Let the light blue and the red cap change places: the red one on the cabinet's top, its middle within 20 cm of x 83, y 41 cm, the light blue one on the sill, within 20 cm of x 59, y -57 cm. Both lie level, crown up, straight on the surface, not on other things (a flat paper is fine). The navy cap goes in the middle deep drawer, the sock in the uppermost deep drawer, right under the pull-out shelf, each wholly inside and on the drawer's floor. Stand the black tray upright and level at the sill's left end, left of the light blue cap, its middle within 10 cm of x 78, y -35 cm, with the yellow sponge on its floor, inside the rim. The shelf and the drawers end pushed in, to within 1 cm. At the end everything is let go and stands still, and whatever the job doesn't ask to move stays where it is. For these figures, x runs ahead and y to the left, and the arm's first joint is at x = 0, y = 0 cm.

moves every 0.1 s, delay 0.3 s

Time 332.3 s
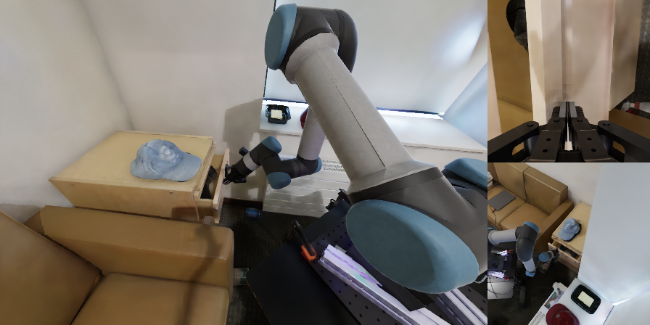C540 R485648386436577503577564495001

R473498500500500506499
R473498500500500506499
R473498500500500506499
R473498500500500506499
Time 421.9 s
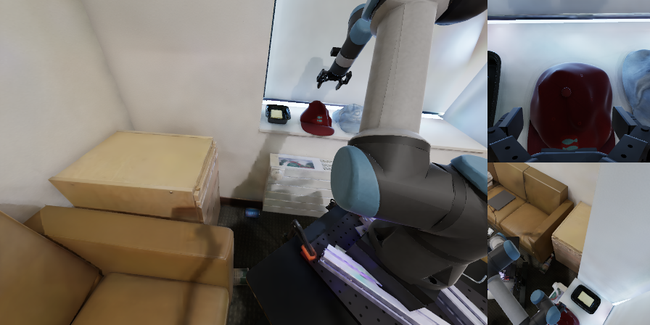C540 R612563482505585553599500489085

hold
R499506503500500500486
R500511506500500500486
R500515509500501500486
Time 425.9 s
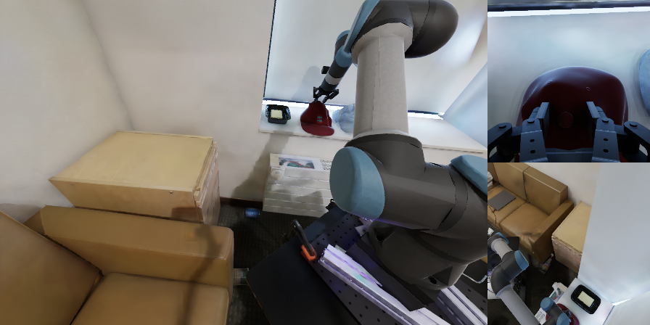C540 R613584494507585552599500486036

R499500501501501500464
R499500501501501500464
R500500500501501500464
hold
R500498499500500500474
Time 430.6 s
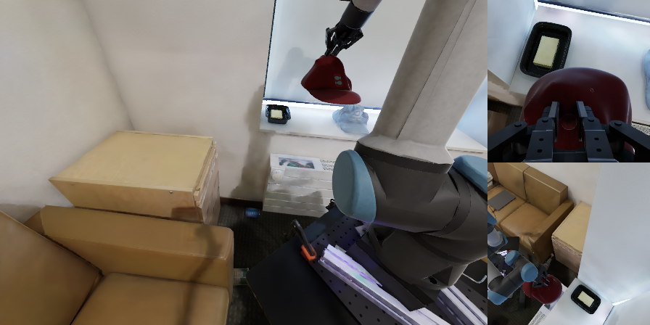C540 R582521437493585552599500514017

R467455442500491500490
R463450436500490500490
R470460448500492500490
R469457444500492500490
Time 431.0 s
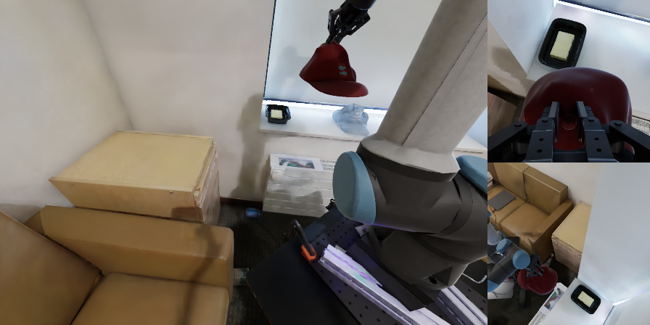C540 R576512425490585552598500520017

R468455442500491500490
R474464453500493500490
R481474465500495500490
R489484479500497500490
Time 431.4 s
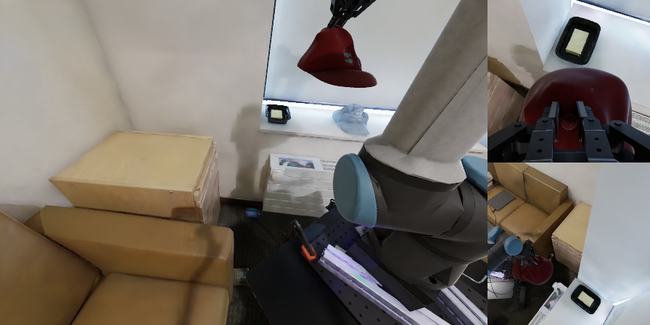C540 R567500411486585551596500527017

R494490488
R497494493
R498495496
R499496497
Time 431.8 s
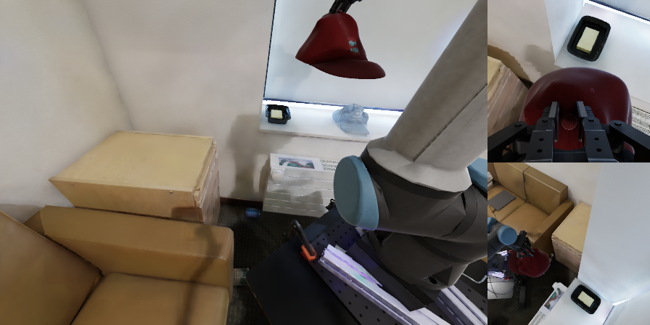C540 R562494402484585550595500532017

R499497499
hold
hold
hold
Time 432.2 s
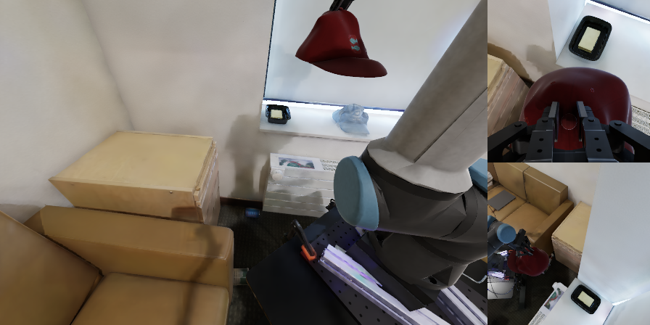C540 R562493401483585550595500532017

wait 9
R498502503500499500490
R490505512500497500490
R477510526500494500490
R459517543500490500490
R437527559500486500490
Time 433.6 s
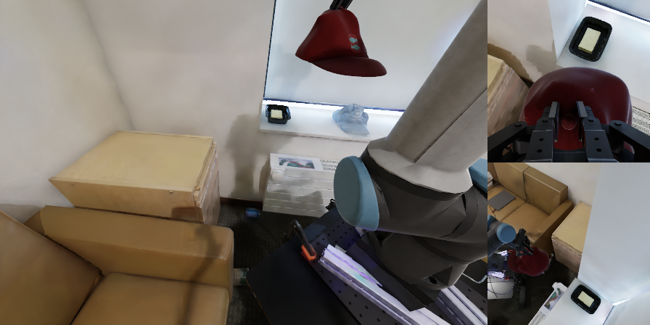C540 R562492401483585550595500532017

R412539570500482500490
R385554576500478500490
R404546559500482500490
R383559555500480500490
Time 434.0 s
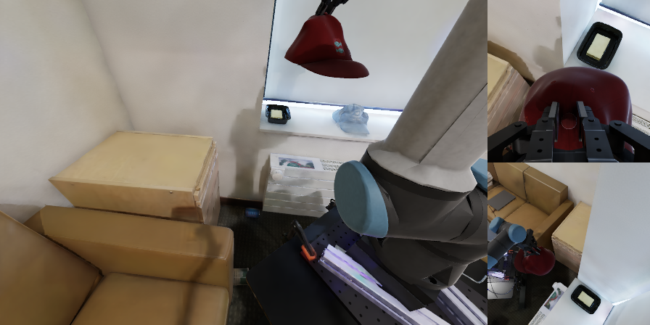C540 R553496410479585548592500539017

R412546537500486500490
R385562534500483500490
R411549523500487500490
R380570519500483500490
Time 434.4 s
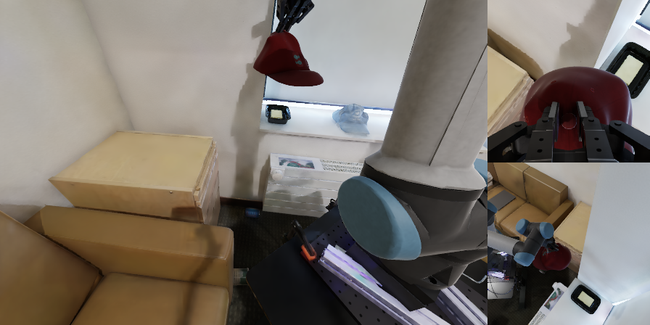C540 R531506424472585545585500552017

R406555512500487500490
R375577503500483500490
R403561499500487500490
R375583486500483500490
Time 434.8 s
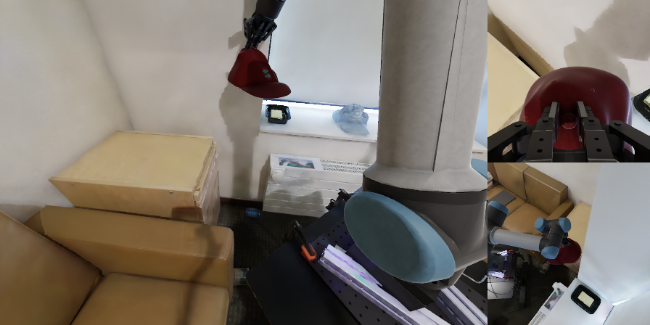C540 R503522432466585540577500564017

R404565486501487500490
R380585471501484500490
R408566475501488500490
R389584459500485500490
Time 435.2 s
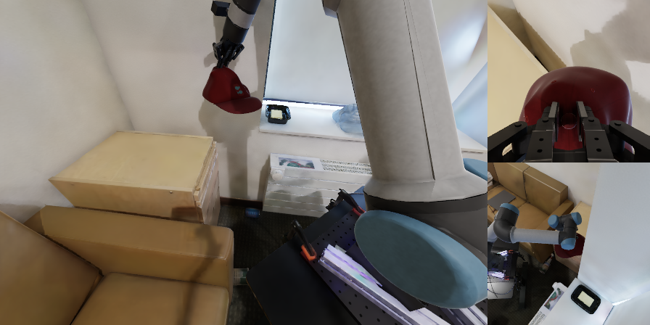C540 R477538432461585535568500573017

R416565466500489500490
R403580451500487500490
R428561460500490500490
R419572448500488500490
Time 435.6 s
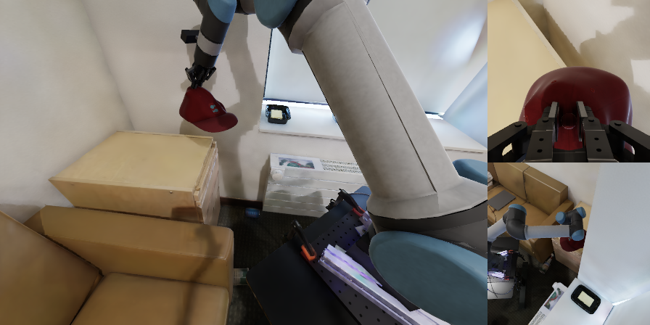C540 R451556425458585531559500581017

R420575441500488500490
R424574440500488500490
R439561448500490500490
R459542464500494500490
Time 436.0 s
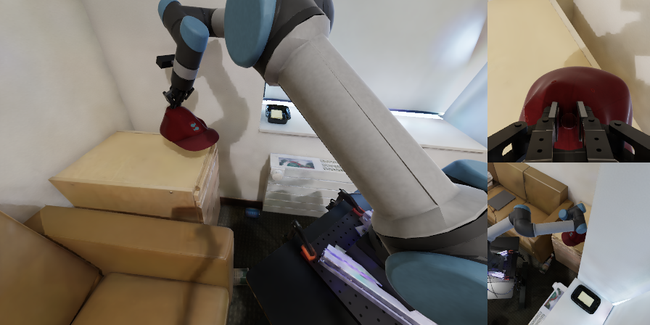C540 R431573414455585527551500586017

R476525478500496500490
R488513489
R494507495
R497503498
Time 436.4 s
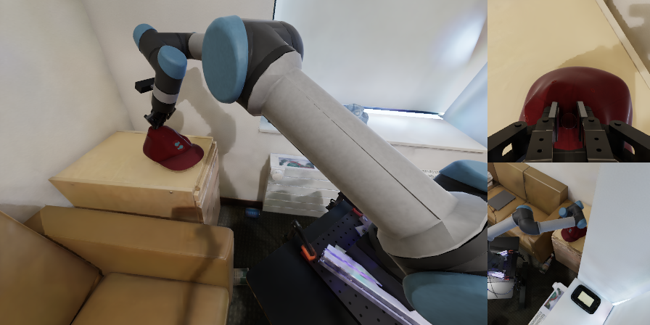C540 R416588402453585523543500590017

R499502499
hold
hold
hold
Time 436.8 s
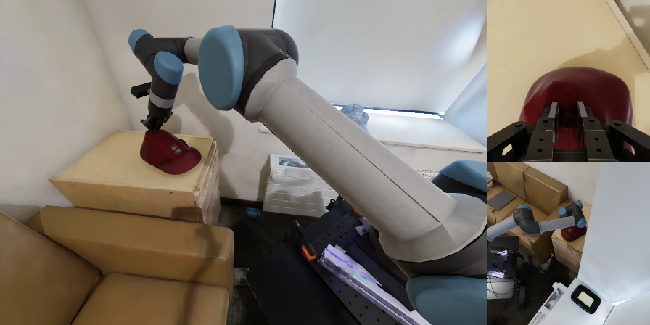C540 R414591400452585522542500591017

hold
R501506500
R500511500
R500516500
R500517500
R500514500
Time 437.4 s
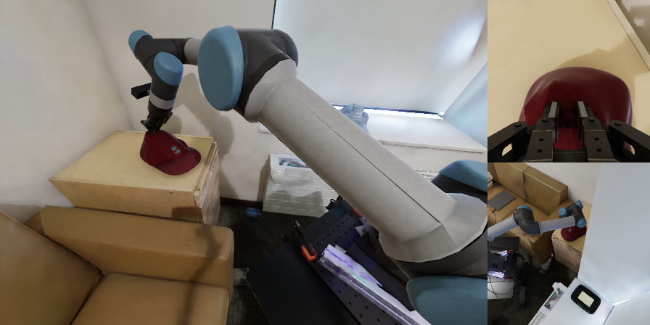C540 R414591399452585522542500591017

R500510500
R501506500500500500521
R501504500500500500521
R501503500500500500521
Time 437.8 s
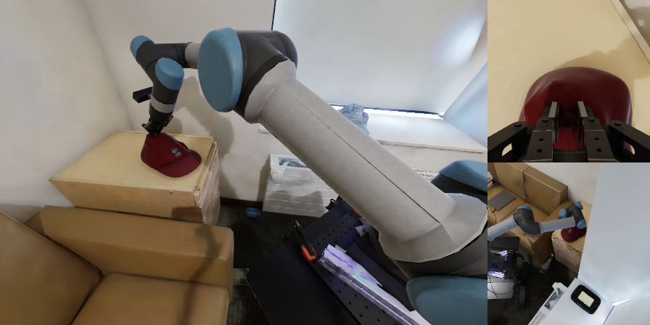C540 R414595400452585522542500591017

R500501500500500500521
R500499501500500500518
hold
hold
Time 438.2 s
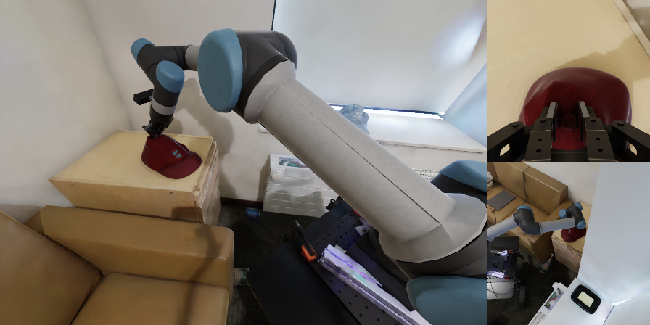C540 R414596399452585522542500591027

hold
hold
hold
hold
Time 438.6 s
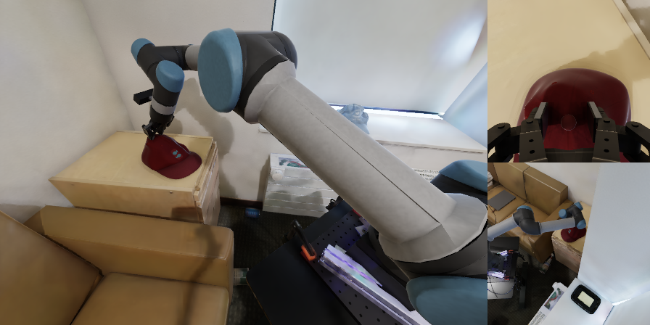C540 R414596399452585522542500591038

hold
hold
R511483494500500500516
R521464489500500500516
R531446485500500500532
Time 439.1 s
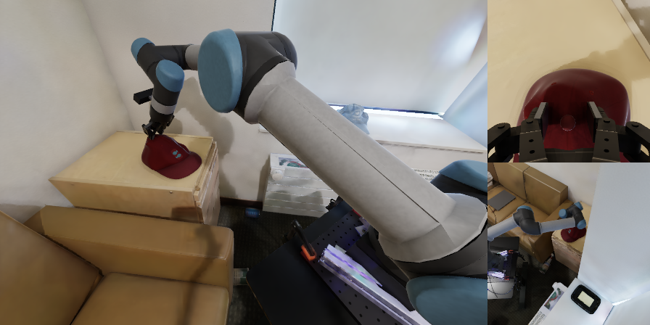C540 R414596400452585522542500591038

R537432482500500501532
R540425480501500501538
R542422479501500501531
R532438484501500501522
